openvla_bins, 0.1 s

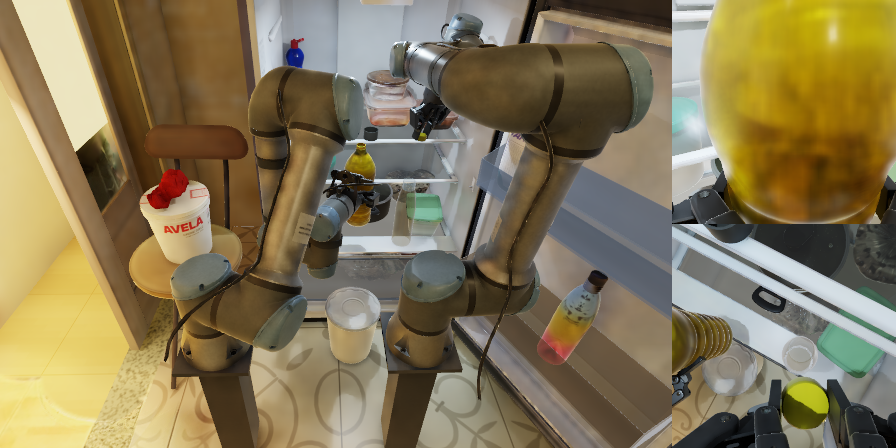R 244 -257 1143, -20 69 70, 85 -22 47, 32. L 73 -109 1195, 35 -37 86, 93 23 -28, 81. Camera 878, 2 -80 -60

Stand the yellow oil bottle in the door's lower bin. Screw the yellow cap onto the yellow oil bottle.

127 128 128 129 123 121 1 130 130 128 127 130 130 119
